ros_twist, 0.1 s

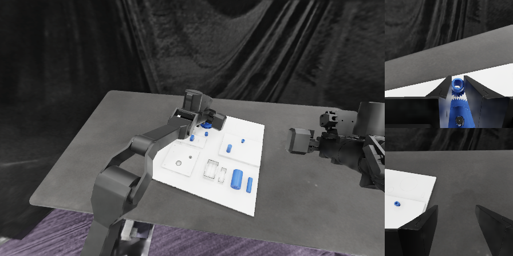R 438 -277 172, 75 -5 -65, -6 -100 0, 46. L 642 8 59, 77 -45 -45, -50 -87 2, 12. Camera 131 31 555, 63 7 -77, 10 -99 -1

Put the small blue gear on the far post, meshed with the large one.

right_twist: {linear: {x: 0.000, y: 0.000, z: 0.000}, angular: {x: 0.00, y: 0.00, z: 0.00}}
right_gripper: {position: 0.047}
left_twist: {linear: {x: -0.002, y: -0.010, z: -0.012}, angular: {x: 0.00, y: 0.00, z: 0.00}}
left_gripper: {position: 0.000}
